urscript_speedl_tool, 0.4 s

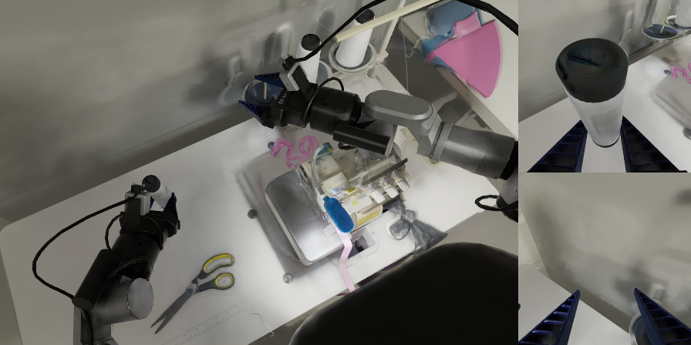R -18 632 465, -87 18 45, 46 -1 89, 72. L -222 768 269, 10 44 89, 99 1 -12, 39. Camera 924, 0 92 39, 100 0 0

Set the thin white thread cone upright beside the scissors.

speedl(in_tool([-0.049, 0.220, -0.117, -0.85, 0.00, 0.17]), a=5) # right
rq_move(46) # right
speedl(in_tool([-0.183, -0.095, -0.160, 0.59, 0.00, -0.29]), a=5) # left
rq_move(255) # left
